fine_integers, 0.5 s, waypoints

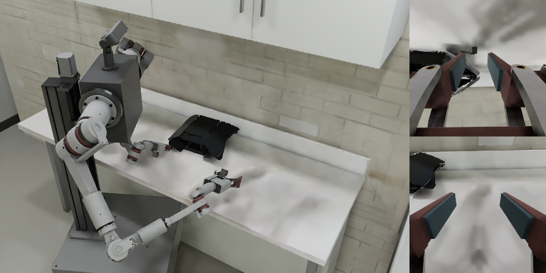R 518 -74 111, 43 83 -36, 89 -46 -1, 63. L 163 201 47, 21 80 -57, -97 26 0, 33. Camera 539 -1497 1290, -9 82 -56, 99 10 0
51811,-7354,11143,-18763,-11341,-12804,6319,16320,20061,4689,-13814,18044,7320,3272

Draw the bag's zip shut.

51824,-7357,11121,-18767,-11337,-12803,6428,16217,19129,5753,-13817,17433,7644,3329
